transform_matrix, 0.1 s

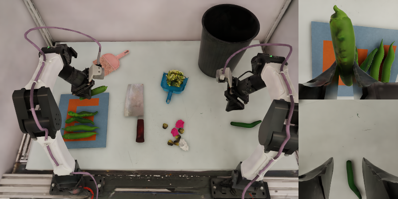R 300 -283 139, 3 59 -81, 96 -23 -14, 46. L 347 280 127, 1 -54 -84, -99 -15 8, 18. Camera -174 6 968, 51 3 -86, 2 -100 -2
right matrix: 0.269 0.963 0.029 0.300 0.772 -0.234 0.591 -0.283 0.576 -0.136 -0.806 0.139; gripper: 0.046
left matrix: 0.171 -0.985 0.011 0.347 -0.827 -0.150 -0.542 0.280 0.536 0.084 -0.840 0.127; gripper: 0.018

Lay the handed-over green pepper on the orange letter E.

right matrix: 0.217 0.976 -0.023 0.275 0.865 -0.181 0.468 -0.314 0.452 -0.122 -0.884 0.117
left matrix: 0.121 -0.991 -0.048 0.337 -0.900 -0.089 -0.427 0.315 0.419 0.095 -0.903 0.111; gripper: 0.004
